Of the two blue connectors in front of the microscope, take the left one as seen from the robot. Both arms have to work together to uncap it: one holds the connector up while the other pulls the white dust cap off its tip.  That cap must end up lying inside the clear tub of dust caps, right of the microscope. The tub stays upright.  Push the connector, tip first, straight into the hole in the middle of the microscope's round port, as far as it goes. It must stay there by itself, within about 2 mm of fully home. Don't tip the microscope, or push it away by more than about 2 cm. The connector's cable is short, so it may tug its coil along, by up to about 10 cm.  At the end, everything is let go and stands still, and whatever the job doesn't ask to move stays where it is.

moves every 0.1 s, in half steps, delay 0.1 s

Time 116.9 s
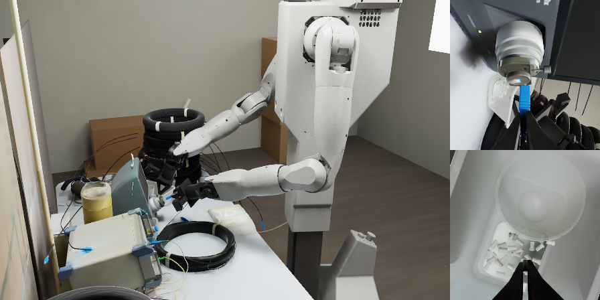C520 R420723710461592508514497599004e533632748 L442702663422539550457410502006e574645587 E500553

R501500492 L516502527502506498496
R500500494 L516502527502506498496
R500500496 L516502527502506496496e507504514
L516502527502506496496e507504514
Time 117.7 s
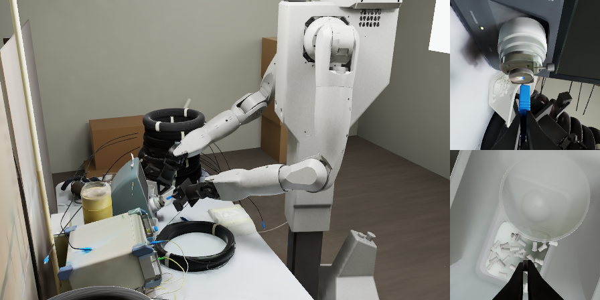C520 R420723709460591508513497599004e532632748 L442703664423539550456410502006e575645589 E500553

L511498521
L511498521
L511498521
L511498521
L511498521
L511498521
L511498521
L511498521
R500500498500502500514 L509498521
R500500500500502500512 L509498521
R498498498500500500510 L511498521
L509498521
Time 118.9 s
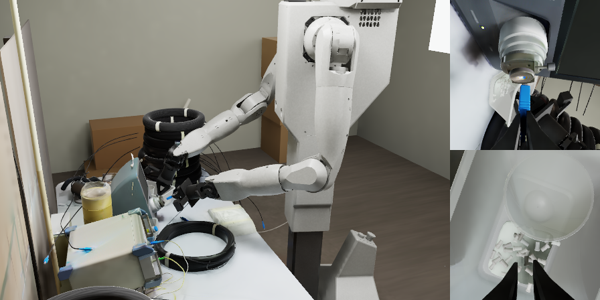C520 R420723708460591507513498599015e532632747 L442703664423539550456410502006e575645589 E500553

L509498521
L509498521
L509498521
L511498521
L509498521
L509498519
L509498521
L509498521
L509498521
L509498519
L509498519
L509498521
L509498519
L509496519
L509496521
R506470500 L509498523
R510442499 L508498525
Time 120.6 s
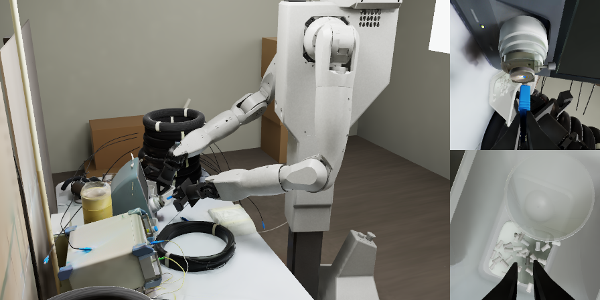C520 R420722708460591508513497599015e533632748 L442703664423539550456410502006e575645589 E500553

R513426493 L510500527
R518430501500498502500 L510500529
R526434500500494502500 L510498531
R530440496498492500500 L508496533
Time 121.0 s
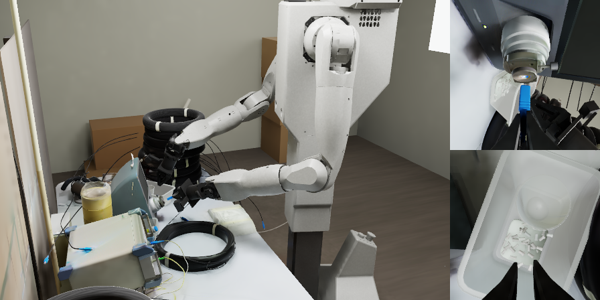C520 R422708707459591508512497599015e536631754 L443703665423540550455411502006e575645589 E500553

R543448489498482506500 L508496537
R553456484495472512500 L509496541502506500496
R542476495497480508500 L509494539502506500496
R548496499500480506500 L508492537504506500496
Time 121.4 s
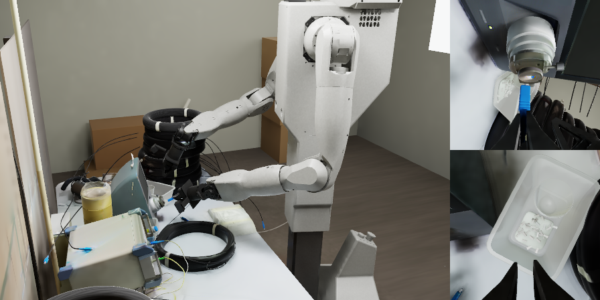C520 R429696703454589499499501600015e542629763 L443705665423541549455411503006e575646590 E500553

R551496489499472512500e524470564 L506490536504506500496e501502520
R562488472495464514500e525462574 L504490532504506500496
R561490490497466514500 L502488528506506498496
R548490497497472514500 L502488524506508498496
